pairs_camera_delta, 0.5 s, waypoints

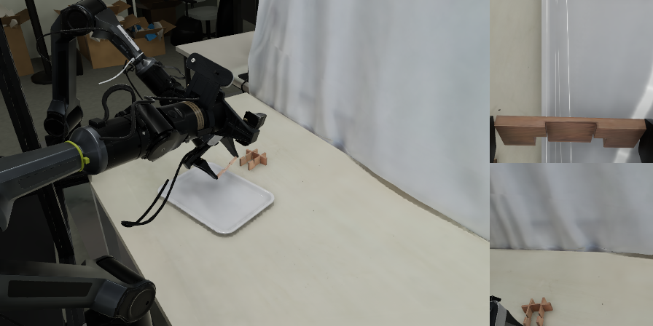R -14 -100 718, 52 -26 82, 79 51 -34, 93. L -56 2 1067, 53 73 42, -65 67 -36, 73. Camera 656, 0 -84 -55

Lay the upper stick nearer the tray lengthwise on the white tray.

R: position x=+35 y=-53 z=+58 rotation rx=-0.4 ry=-0.4 rz=-0.5 grip=-2 | L: position x=-14 y=+23 z=-26 rotation rx=+18.0 ry=+18.3 rz=+21.1 grip=-41
